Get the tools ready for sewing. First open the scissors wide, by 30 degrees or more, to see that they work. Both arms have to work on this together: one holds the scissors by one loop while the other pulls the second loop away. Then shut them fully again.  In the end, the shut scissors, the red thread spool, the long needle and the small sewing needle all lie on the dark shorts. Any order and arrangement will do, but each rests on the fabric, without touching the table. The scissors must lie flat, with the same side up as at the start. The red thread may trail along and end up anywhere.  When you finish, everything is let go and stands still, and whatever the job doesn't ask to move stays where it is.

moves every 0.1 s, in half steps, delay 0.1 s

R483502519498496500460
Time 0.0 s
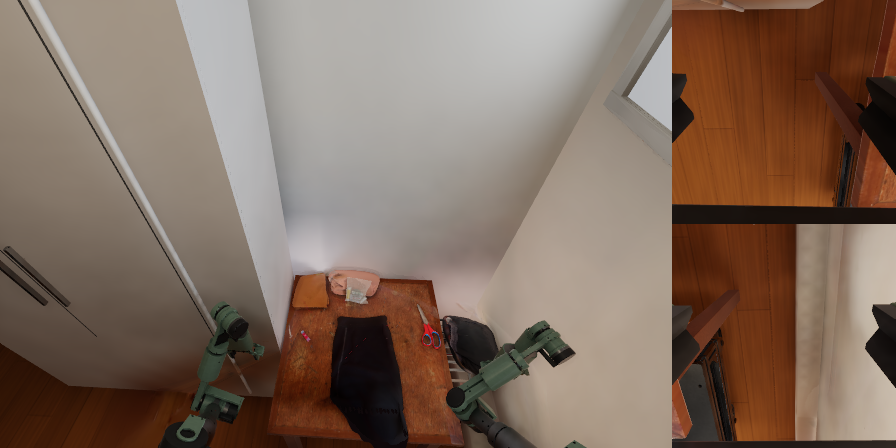C545 R638798359499600499600501492077e587760328 L415795378502600502600499490076e394772335

R467502542496492500460
R443504572494486498460e501494508
R426506593490482499471e505488514
R419508600488480499490
R419504604490480499500
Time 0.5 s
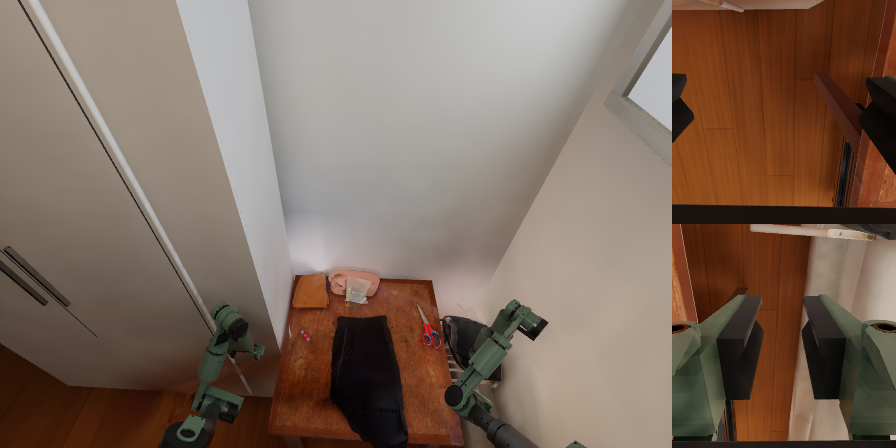C545 R625800374500600492600500502020e586756330 L415795378502600502600498490076e394772335

R417504604492480499500e511454543
R419504604492480499500e528450550
R432510589492484499500
R441510576494488500500
R460514553496492500500
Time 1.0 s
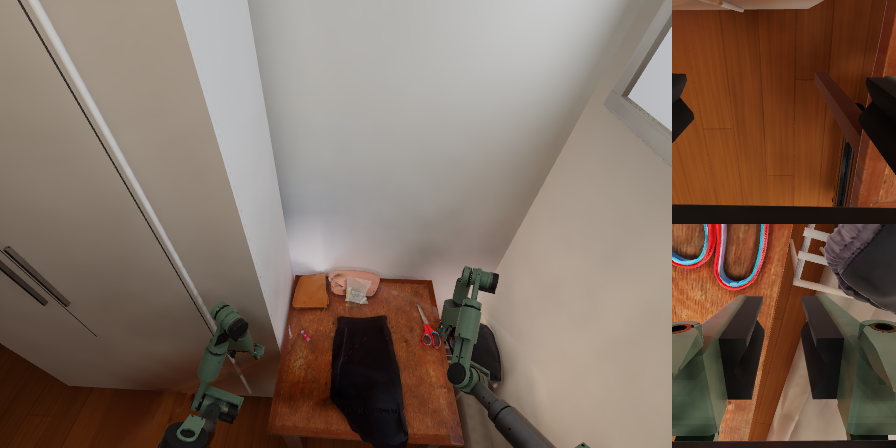C545 R605803399503599484598500518019e588744341 L415795378502600502600498490076e394772335

R476516534e529486520
R489510515e523502508
R500504504
hold
hold
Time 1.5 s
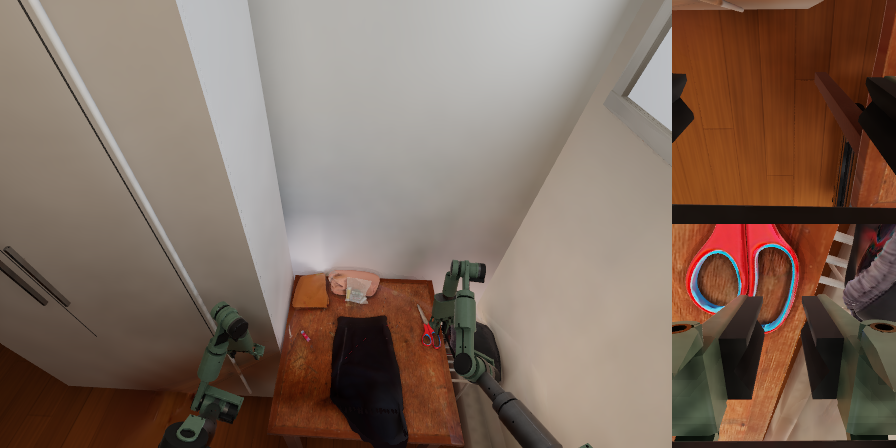C545 R600806405503598483598501520019e592739345 L415795378502600502600498490076e394772335

hold
R504514506
R509532509502504500500
R511540507
R508542503500504500500
R504534500
R500526498e518516497
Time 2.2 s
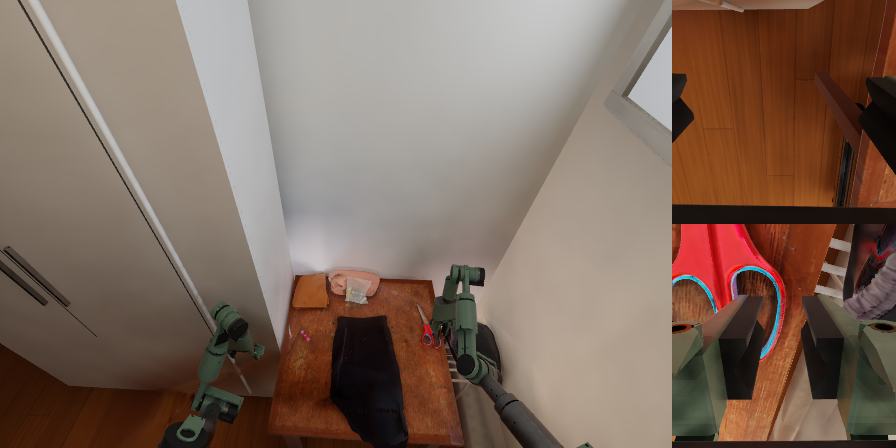C545 R603815406503599484598500518019e595742345 L415795378502600502600498490076e394772335

R500514500e516512499
R502504500
hold
hold
hold
R500500500500500498481
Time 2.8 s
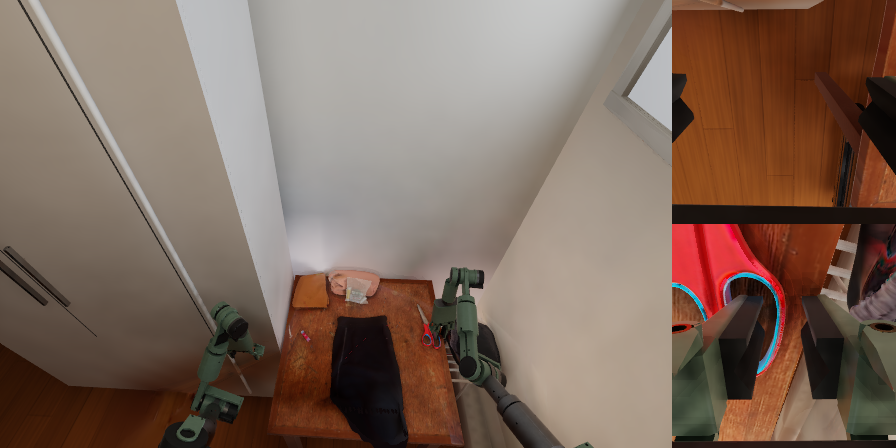C545 R602817406502599483598501517019e597743344 L415795378502600502600498490076e394772335

R500500500500500498481
R500500500500500500490
hold
hold
hold
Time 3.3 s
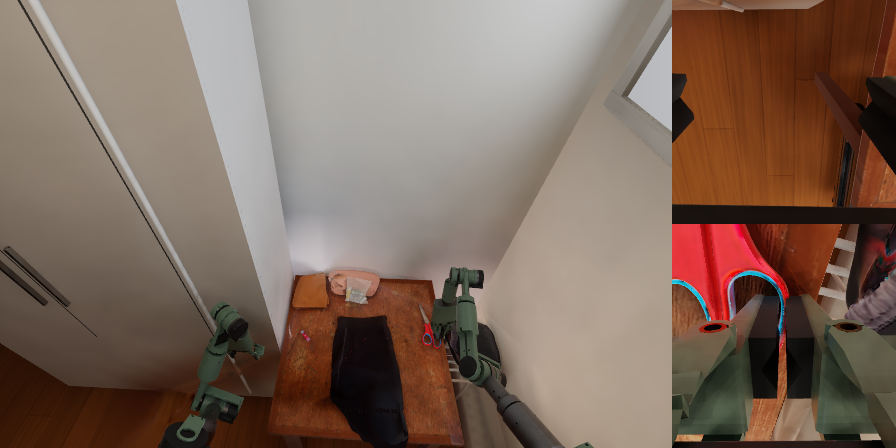C545 R603817406503599483599500517003e596743344 L415795378502600502600498490076e395773335

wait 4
R494480494 L524498494502504500460
R485460489 L547496489506508500460
R456448469 L583496480510512497460
R432442451 L610494474514516497476e546510497
R411468434e445536454 L624494471516516497495e548508495
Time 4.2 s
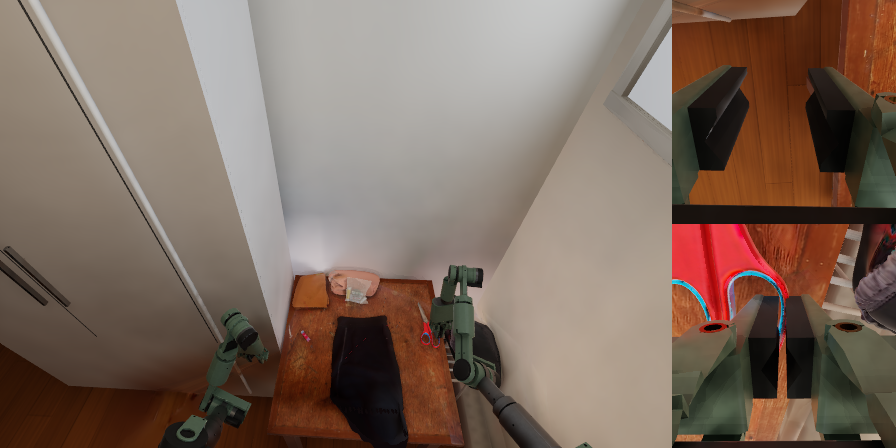C545 R594806401503599484599500516003e589745340 L432794374503600509598498482023e404775334

R407494428e450546445 L622496471516514497500
R402506423 L626500471518512495500
R402504425 L626502473520508493500
R400506425 L627504475519504491500
R400506425e468532448 L627506475519502489500e545508481
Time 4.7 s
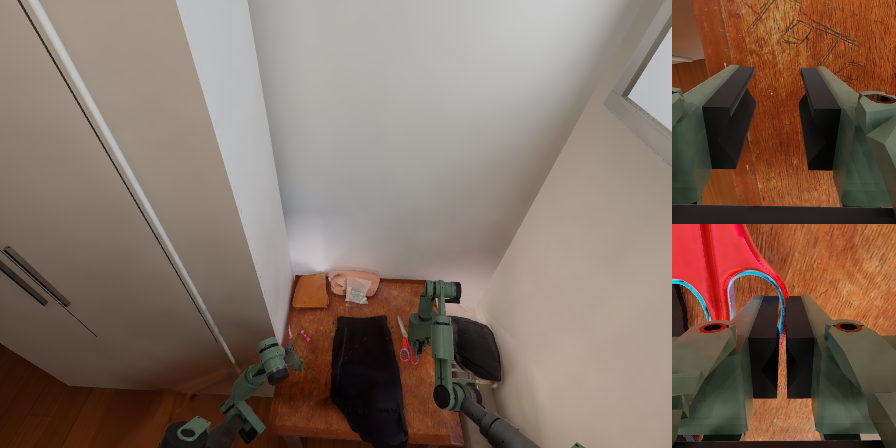C545 R569806382503599484599500517003e575754327 L464794368509596525597498474023e419778330

R402504425e499542460 L627508475521498488500e539508477
R409506426 L625510477521496488500
R424510439 L627512479521494484500
R436514450 L627514479523492484500
R462522471 L625514479523490484500
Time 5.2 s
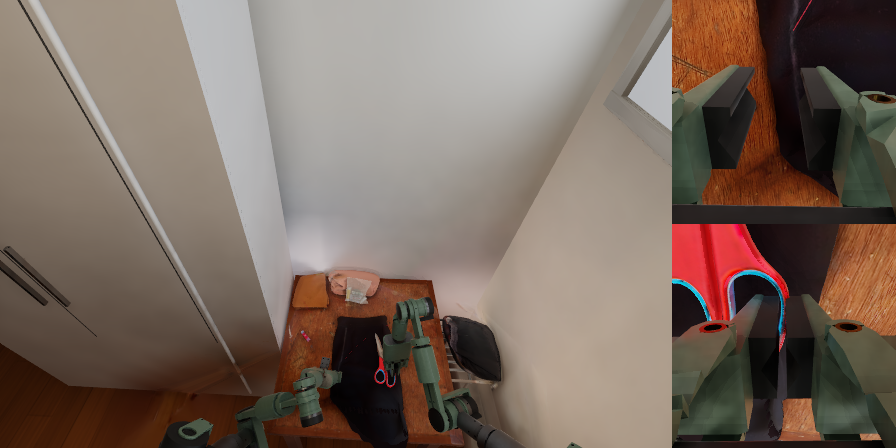C545 R547808365502599484599500517003e573761318 L498797363519587545597490478023e431780324

R485528487 L625514479521490484500e545498483
R498518496e527512508 L607516486515494489500e540488501
R500504500e531508518 L590518498512498495500
R504500502 L562516504506498498500
L540512503
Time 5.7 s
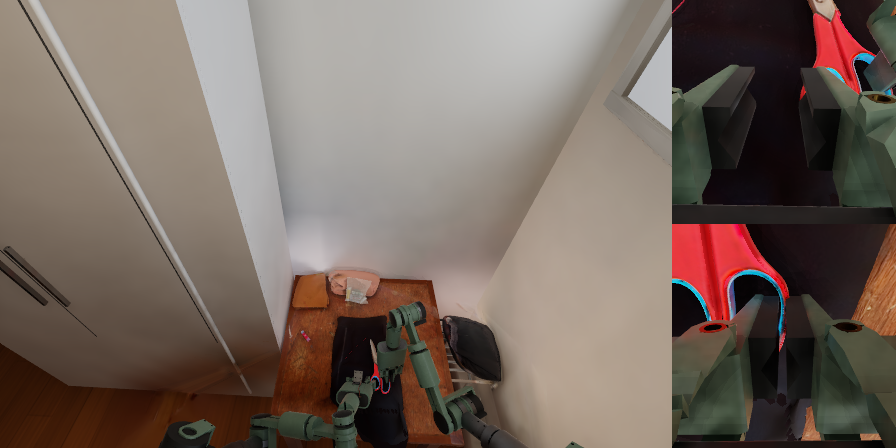C545 R545811363503599484599500517003e576764318 L524802360523580556597484481023e440779320

L518506503e506484526
Re513502509 L506502502e498488526
Re515502509 L500498504
hold
hold
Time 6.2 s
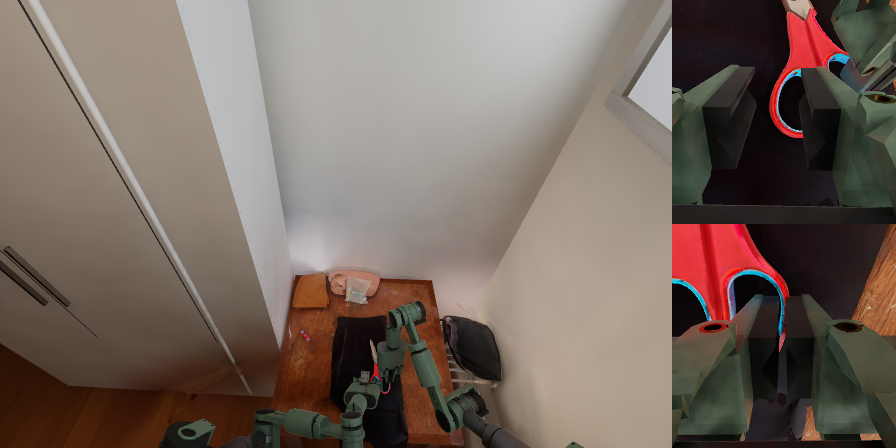C545 R545811363503599484599500517003e578764319 L526802360523579556597484482023e443777322

hold
hold
L502520504
L503540508502498500500
L503544510
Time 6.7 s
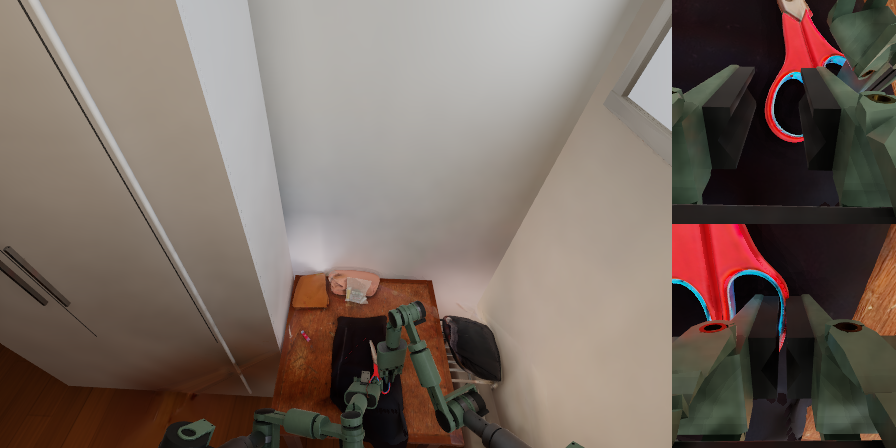C545 R545811363503599484598500517003e578764319 L527804361524579557597484482023e442778323

L503536510e484490525
L502518506500500500477e490488529
L500504504500500500477
L500500500500500500486
L500500500500500500492
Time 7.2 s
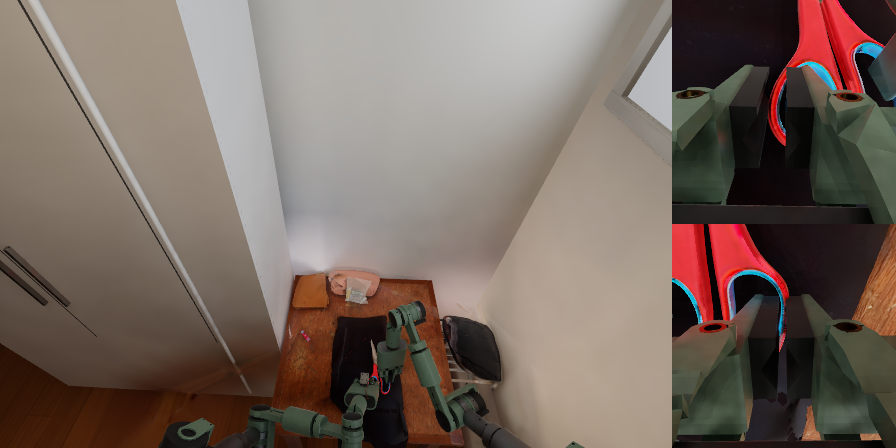C545 R545811363503599484599500517003e578764319 L526811363523579557597485483008e438777325

L500500500500500500492
L500500500500500500492
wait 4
L494500502500510500492
L486500507500520500492
L479500512500534500492
L473500516500544500492e396480555
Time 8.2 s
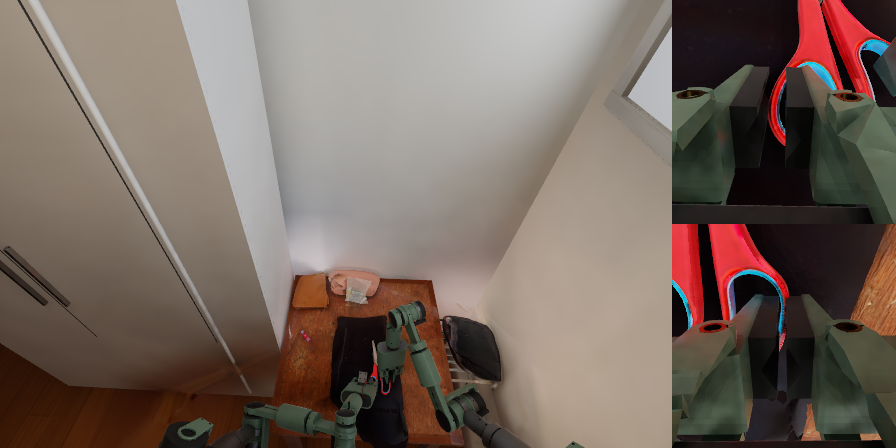C545 R545811362503598483599500516003e578764319 L525811363529579554595484473008e431776328

L471500520500546500492e388470556
L472500524500544500492
L476500524500540500492
L479500521500536500492
L485500517500526500492
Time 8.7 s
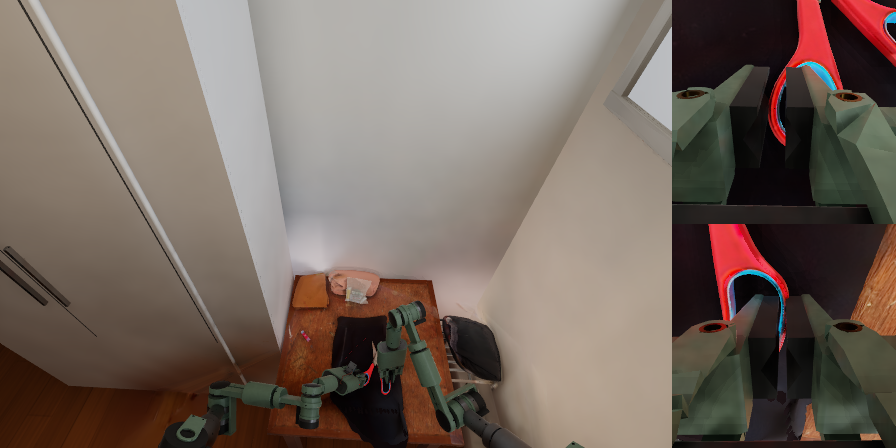C545 R545811362503598483599500517003e578764319 L518811369549579537574484435008e405769340

L489498513500518500492
L494500506500508500492e486498499
Le499508492
hold
hold
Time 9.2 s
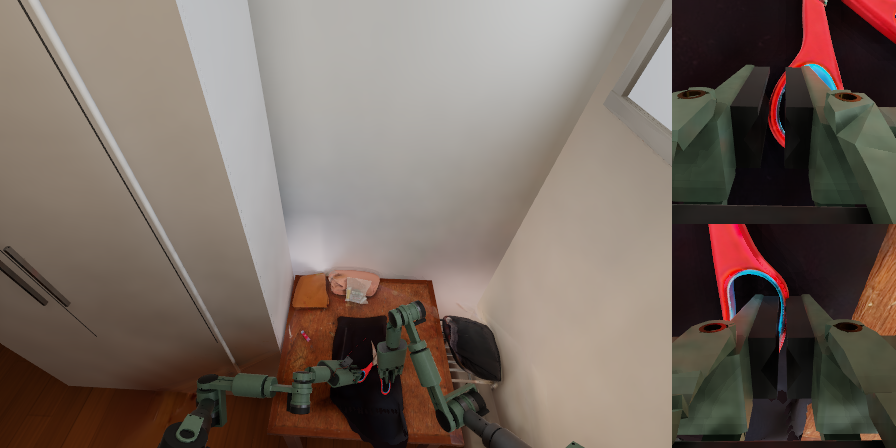C545 R545811362503598483599500517003e578764319 L517811371551579533569485429008e399766343

hold
L504500494498490500492
L507500489500480500492
L517498481500468500492
L522498476500460500493
L528498476500458500493
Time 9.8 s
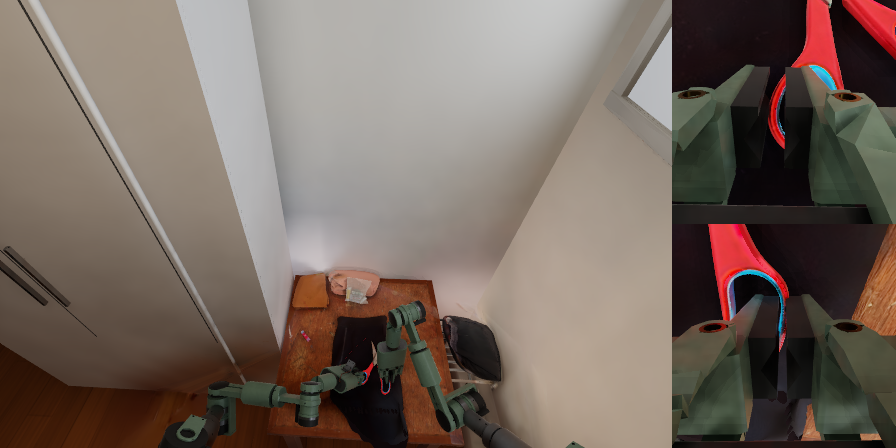C545 R545811362503599483599500517003e578764319 L519811368542579544584485447008e412771337

L530498476500458500493e608540438
L531498478502456500493e610528440
L533500480502456500493
L531498484500462500493
L529496486500468500493
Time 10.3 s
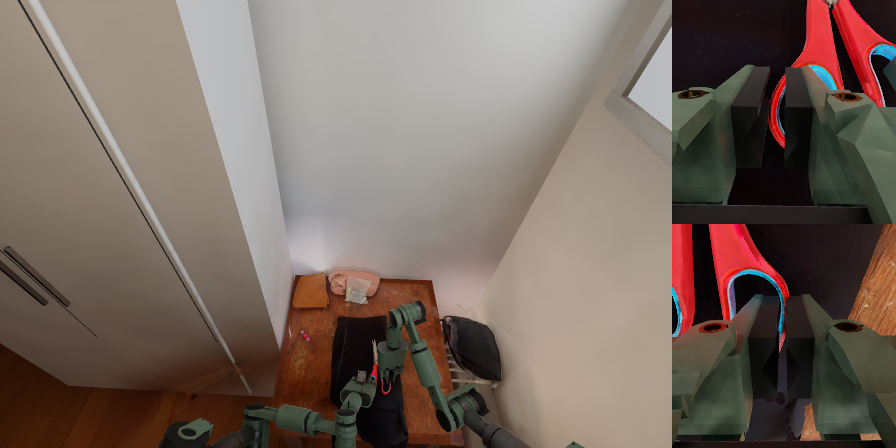C545 R546811363503599483599500516003e578764319 L525811364524579557597484482008e435777326

L521498490500476500493e558482500
L516498495500484500493e539478515
L508498499
L504498500
hold
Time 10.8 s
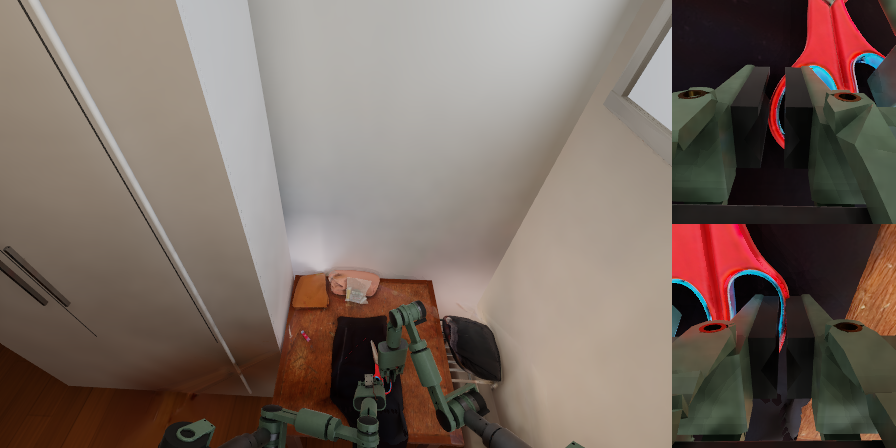C545 R546812363503599483598500517003e578764319 L528811362513579560599485498008e448775324

hold
L502500498500500500518
L502500498500500500518
L500500500500500500516
L498500500500500500505
hold
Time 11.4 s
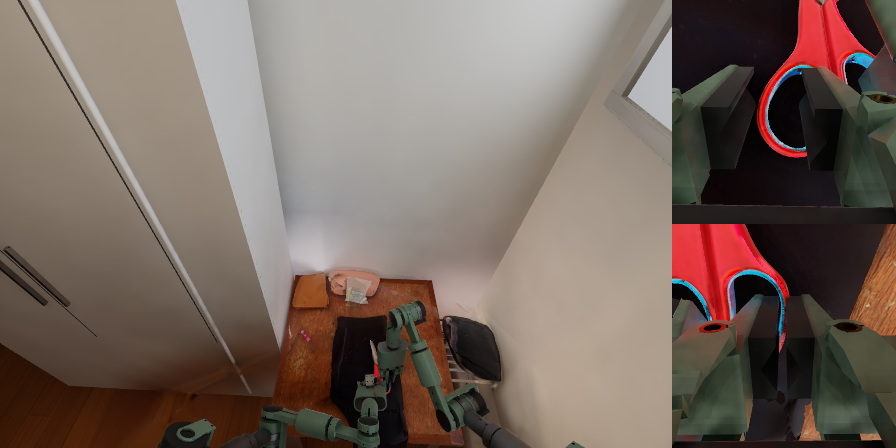C545 R545811362503598483599500517003e578764319 L529811362514579560599484498023e448775324

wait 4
L496480494
L493458486
L457448481
Re521502515 L418448478e462496531
R500514500e527506514 L392464502496492502500e445496540
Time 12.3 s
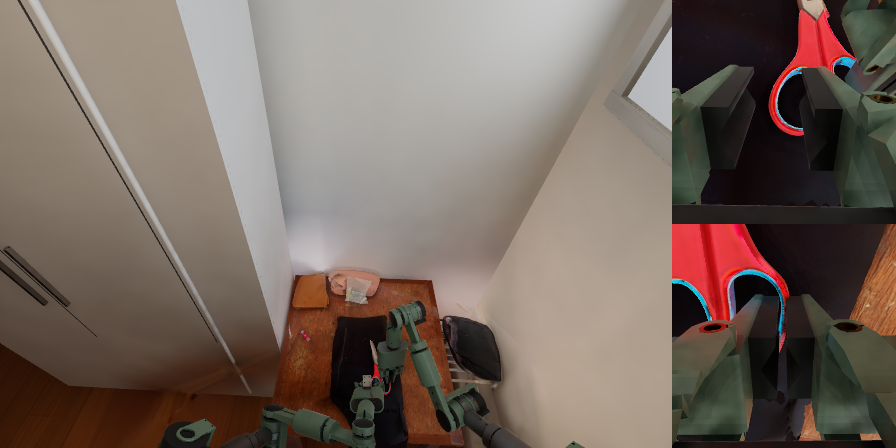C545 R545811362503599483599500517003e579764319 L524802358515579559599483497023e447774325

R504526502 L386476526494486502500
R500516500500502500516 L396492557492476503510
R498506498500502500516 L407506579490472505510
R498502498500500500514e521500515 L416512592488468505508
R500500498500500500505e525500518 L423514596488466505500
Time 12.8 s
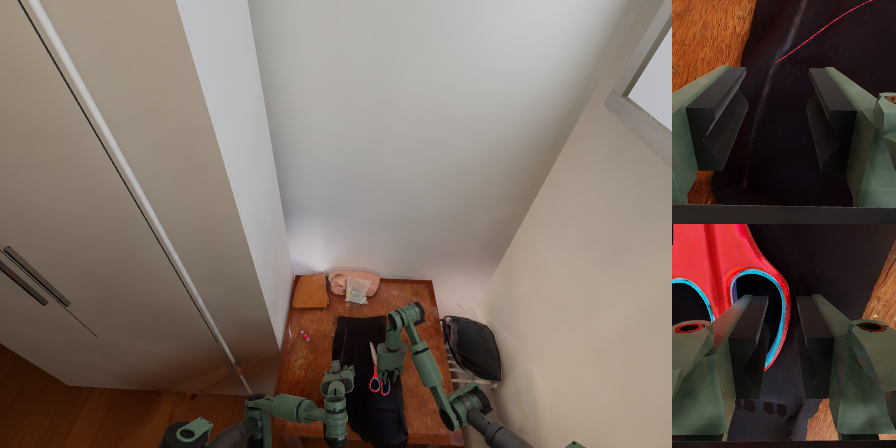C545 R545814362503599484599500517016e581765320 L497799370502583555598487517031e434773333

R502484502 L424514596488466505500
R500470500 L424514596488466503500
R500456502 L426514595488466503500e475466546
R500450502 L426514593488466505500e479462550
R498460502e512480529 L436510583490472505500
